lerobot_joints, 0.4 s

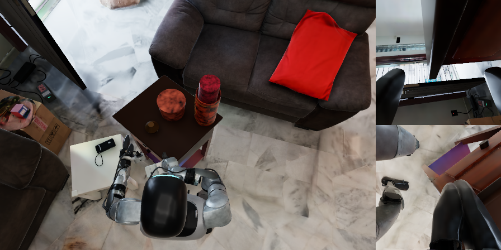R joints -44 -1 68 -2 -29 61 57, 214 86 752, 18 37 -91, 89 33 30, 0. L joints -6 35 -14 34 56 -6 25, 340 252 741, 99 0 -15, -15 0 -99, 78. Camera -41 -47 1822, 40 1 -91, 2 -100 0
{"right_j1.pos": -44.1, "right_j2.pos": -0.6, "right_j3.pos": 68.3, "right_j4.pos": -1.7, "right_j5.pos": -29.2, "right_j6.pos": 60.6, "right_j7.pos": 57.0, "right_grip.pos": 0, "left_j1.pos": -5.8, "left_j2.pos": 34.8, "left_j3.pos": -13.8, "left_j4.pos": 33.9, "left_j5.pos": 56.1, "left_j6.pos": -6.2, "left_j7.pos": 25.4, "left_grip.pos": 100}

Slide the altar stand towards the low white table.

{"right_j1.pos": -42.6, "right_j2.pos": -1.4, "right_j3.pos": 66.8, "right_j4.pos": 4.4, "right_j5.pos": -27.7, "right_j6.pos": 53.4, "right_j7.pos": 53.6, "right_grip.pos": 0, "left_j1.pos": -5.8, "left_j2.pos": 34.8, "left_j3.pos": -13.8, "left_j4.pos": 33.9, "left_j5.pos": 56.1, "left_j6.pos": -6.2, "left_j7.pos": 25.4, "left_grip.pos": 60}
